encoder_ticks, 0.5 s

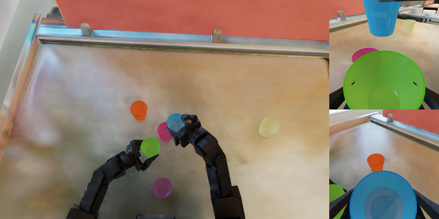R joints -22 9 14 -105 -31 21 61, 479 -40 216, 64 65 -41, 71 -70 -1, 78. L joints 4 -17 -14 101 26 -35 -26, 399 55 115, 58 -78 -23, -80 -60 1, 72. Camera 78 -18 1194, 42 3 -91, 7 -100 0
1800,2145,2209,856,1695,2292,2739,78,2090,1850,1884,3200,2344,1647,1751,72

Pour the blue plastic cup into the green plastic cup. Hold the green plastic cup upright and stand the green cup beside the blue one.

1742,2080,2262,910,1715,2290,2744,74,2148,1827,1884,3134,2372,1608,1750,69
